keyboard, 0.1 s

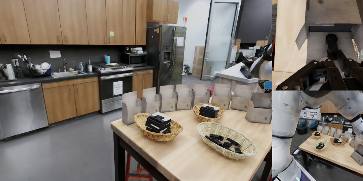R 815 279 877, 31 78 54, -87 0 49, 15. Camera 423, 0 31 95, 100 -1 0

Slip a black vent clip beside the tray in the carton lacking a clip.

> f2 s1 x15
